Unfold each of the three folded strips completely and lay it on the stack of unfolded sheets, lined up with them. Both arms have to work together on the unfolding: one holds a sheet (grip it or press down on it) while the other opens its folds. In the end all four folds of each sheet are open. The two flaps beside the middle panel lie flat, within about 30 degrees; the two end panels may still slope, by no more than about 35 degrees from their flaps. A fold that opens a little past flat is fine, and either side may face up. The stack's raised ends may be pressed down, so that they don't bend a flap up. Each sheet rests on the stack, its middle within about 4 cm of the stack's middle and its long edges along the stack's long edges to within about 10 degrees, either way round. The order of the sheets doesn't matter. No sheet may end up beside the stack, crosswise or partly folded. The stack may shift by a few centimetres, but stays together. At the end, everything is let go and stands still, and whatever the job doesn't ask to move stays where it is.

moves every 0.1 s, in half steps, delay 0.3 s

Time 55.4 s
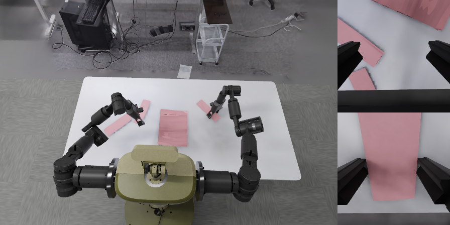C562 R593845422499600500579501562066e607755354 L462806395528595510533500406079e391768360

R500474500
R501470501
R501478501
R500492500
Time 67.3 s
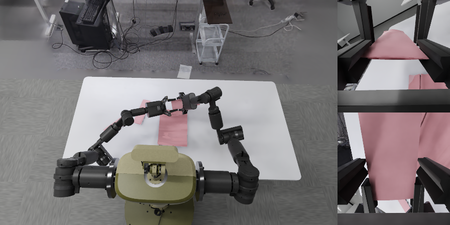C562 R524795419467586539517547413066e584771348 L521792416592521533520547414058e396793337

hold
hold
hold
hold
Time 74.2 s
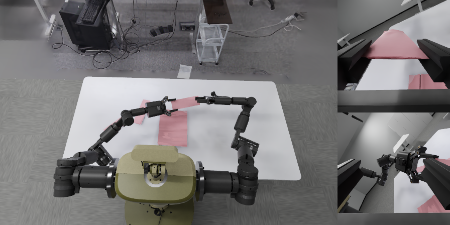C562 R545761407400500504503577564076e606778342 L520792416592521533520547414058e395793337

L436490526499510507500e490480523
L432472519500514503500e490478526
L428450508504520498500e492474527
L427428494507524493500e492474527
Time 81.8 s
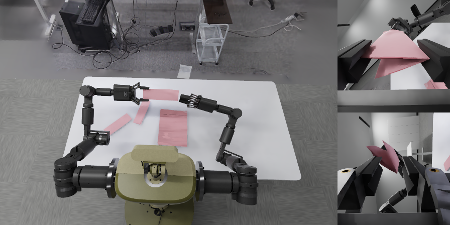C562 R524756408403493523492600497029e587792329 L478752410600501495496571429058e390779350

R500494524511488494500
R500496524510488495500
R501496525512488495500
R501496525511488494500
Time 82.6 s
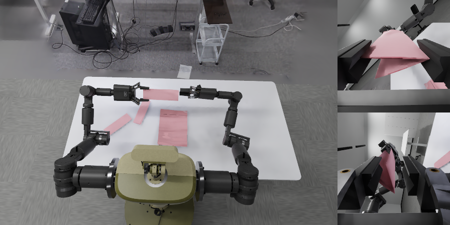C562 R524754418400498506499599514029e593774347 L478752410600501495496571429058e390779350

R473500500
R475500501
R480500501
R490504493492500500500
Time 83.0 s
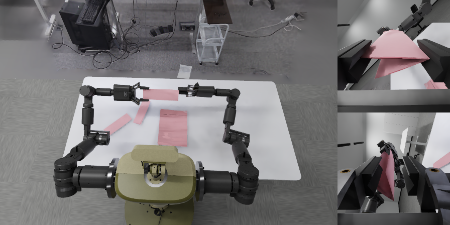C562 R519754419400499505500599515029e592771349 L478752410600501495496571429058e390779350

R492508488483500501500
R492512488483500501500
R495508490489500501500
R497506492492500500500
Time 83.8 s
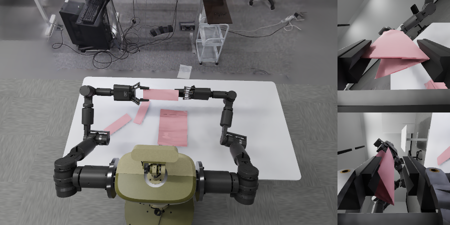C562 R515757416400500505500600500029e589775346 L478752410600501495496571429058e390779350

R497506494492500500500
R497504494493500499500
R497504494494500500500
R497504494494500500500
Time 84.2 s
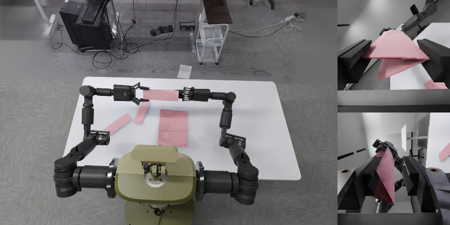C562 R515758415400499505499600493029e588777345 L478752410600501495496571429058e390779350

R498504496494500500500
R498504496494500500500
R498504496
R498504496497500500500
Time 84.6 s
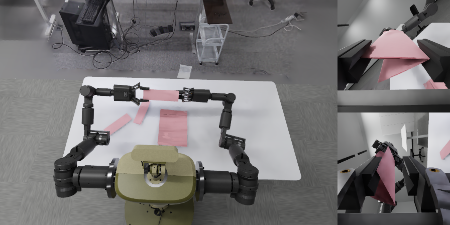C562 R514758414400499506499599488029e588778344 L478752410600501495496571429058e390779350

R498504496494500500500
R497502494
R497504494497498500500
R498504496494498500500
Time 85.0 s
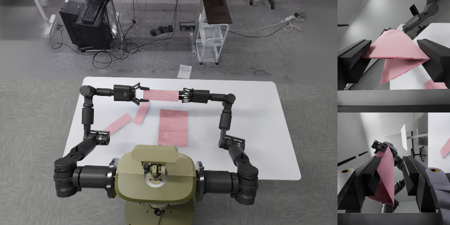C562 R514759414400499506498599485029e588779343 L478752410600501495495571429058e390779350

R498502496
R498498496499500499471
R497498497500500500471
R499498499500500500482
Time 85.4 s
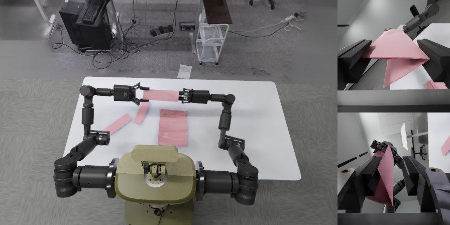C562 R514759413400499505498598482029e587779343 L478752409600501495496571429058e390779350

hold
hold
hold
L500500500500500500520
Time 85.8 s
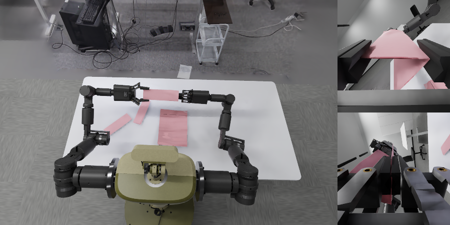C562 R513759412400499505498598482001e587780342 L478752410600500495496571429058e390779350

L500500500500500500520
L500500500500500500516
L500500500500500500506
hold
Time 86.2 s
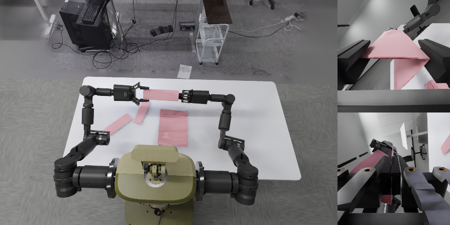C562 R513759412400499505498598482001e587780342 L478752410600500495496571429071e390779350

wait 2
L498506509497500500500
L497514519493500502500
L497518521492500500500
L498514517494500500500
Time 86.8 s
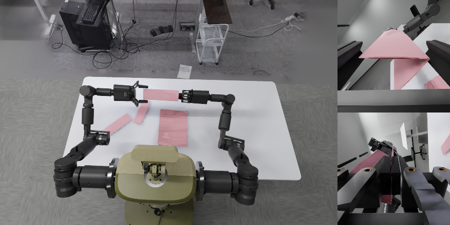C562 R513759412400499505498598482001e587780342 L478753410600500495496570429076e390779351

L497510497489500501500
L498510482483500501500
L499514475482500502500
L499514475483500501500
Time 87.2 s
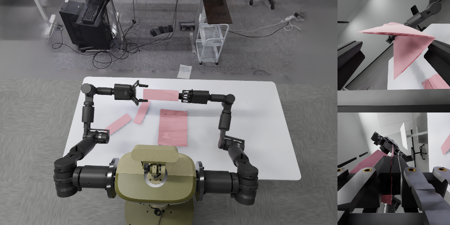C562 R513759412400499505498598482001e587780342 L477755413600501495496565424076e390778351

R499500504492500500499 L499498483480500501500
R500500508482500502499 L500480492477500501500
R500502508479500503499 L500470494480500501500
R500500506484500499499 L500478497486500501500
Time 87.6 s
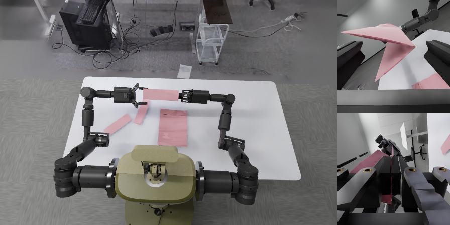C562 R513759413400499505498598479001e587779343 L477757408600501495495553415076e390781349

R500500508482500500499 L500480500483500501500
R501500511475500501499 L500476500475500501500
R500500508479500503499 L500476500477500501500
R500498508477500501499 L500474500477500501500
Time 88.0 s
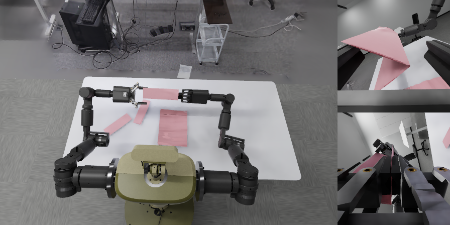C562 R513760414400500505498594465001e587778343 L477752408600501495495540409076e389781349

R499498510473500500499 L500472500473500500500
R500498508480500501499 L500476500477500501500
R500500508477500501499 L499478499477500501500
R499498510470500503499 L500474497472500501500
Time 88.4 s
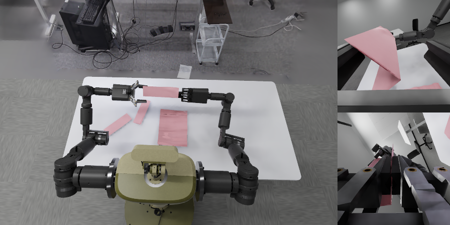C562 R513760416400500505497585447001e587777345 L477747408600501495494521402076e389779351

R500498508479500503499 L500480497479500503500
R502498507477500501499 L499478499477500501500
R500498508470500500499 L500474500469500502500
R500498506480500501499 L501482499480500501500
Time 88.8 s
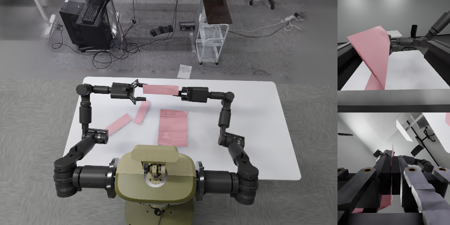C562 R513759418400499505496575434001e587775346 L477742407600501494494504400076e388777353

R500496506479500500499 L500482503479500500500
R500496508469500502499 L500478508467498500500
R499494510466500502499 L501476511465498503500
R500494508463500502499 L499476513465500503500
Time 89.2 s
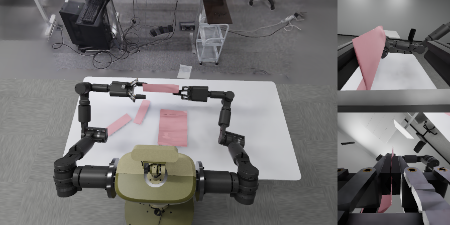C562 R513759419400500505495560420001e587773347 L477738407600501494494484401076e388774354

R500492508465500503499 L501474514465500500500
R500492508466500502499 L501476514465500500500
R500492508466498502499 L501478514463500502500
R500490508466498502499 L499478516465500503500
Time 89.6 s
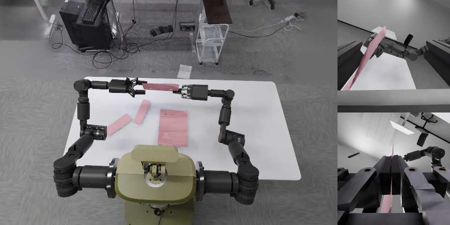C562 R513758421400499506494537407001e587771349 L477733410600501495496458409076e387771357

R499490507465500500499 L499480516466500502500
R500488506465500500499 L501480514465500500500
R502494504480500501499 L489490509475500501500
L476496505486500501500
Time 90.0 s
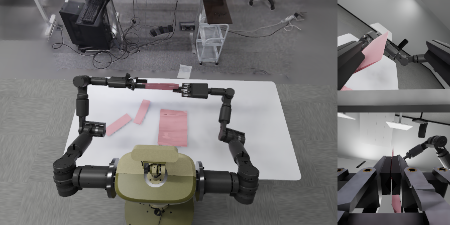C562 R513756423400499505495510401001e586768351 L477728413600501495497435424076e386766360

L472500504486500501500
L472498501486500501500
L470498503487500502500
L473500503489500501500
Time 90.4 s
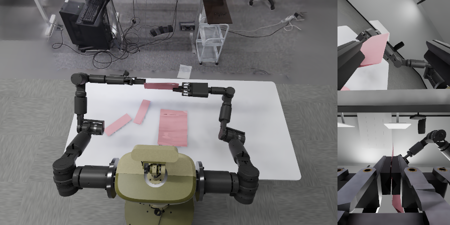C562 R513755423400500505495502400001e586767351 L474727415600501495497424435076e384764361

L481510507486500501500
L485518511484500499500
L486520512486500501500
L489518512486500501500
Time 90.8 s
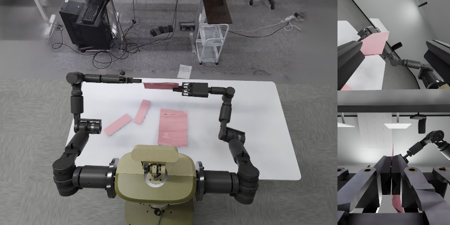C562 R513755423400500505495502400001e586767351 L468727415600501494497418443076e381763361

L491516510487500502500
L492514509489500501500
L493514507489500501500
L492514506490500502500
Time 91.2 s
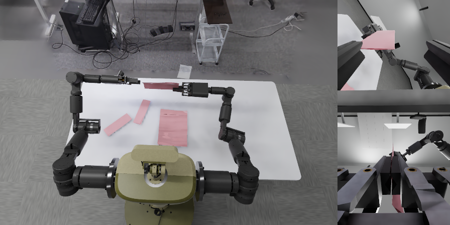C562 R513755423400500505495502400001e586767351 L466731418600501494498413451076e379762361

L492512506492500500500
L495508506493500499500
L496506504494500500500
L496508504494500500500
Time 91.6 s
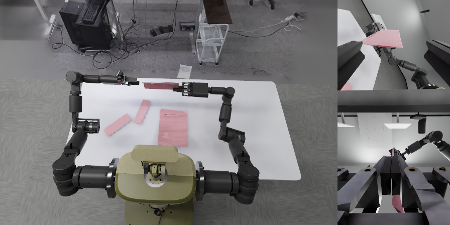C562 R513755423400500505495502400001e586767351 L465734419600501494499409458076e378762361

L496508504494500500500
L497506503494500500500
L497504503
L497506503494500500500
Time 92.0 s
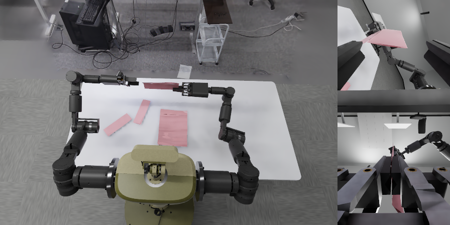C562 R513755423400500505495502400001e586767351 L464736420600501494499408462076e378761361

L494506503
L496504502
L497504503497500500500
L497504503
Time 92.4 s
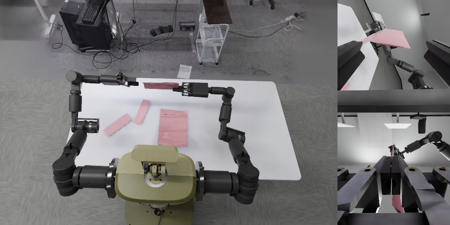C562 R513755423400500505495502400001e586767351 L463737421600501494499406465076e378761361

L499502501497500500500
L499502501
L497504503497500500500
L497504503494500500500
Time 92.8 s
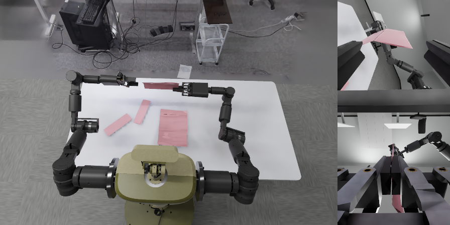C562 R513755423400500505495502400001e586767351 L463737421600501494499406466076e377761361

L499504501
L499504501
L497504503497500500500
L497504503
